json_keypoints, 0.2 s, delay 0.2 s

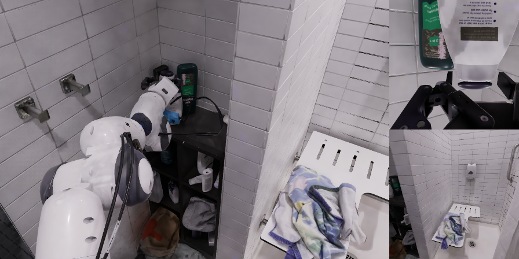R 926 -54 341, 99 -13 -10, 14 99 0, 71. Camera -93 -169 915, 78 1 -63, 1 -100 0
{"arm": {"points": [807.3, -37.8, 353.1, 919.5, -98.7, 341.2, 931.7, -9.0, 341.3]}}

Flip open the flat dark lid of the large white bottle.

{"arm": {"points": [804.2, -37.7, 368.3, 916.7, -98.5, 359.5, 928.9, -9.2, 360.0]}}
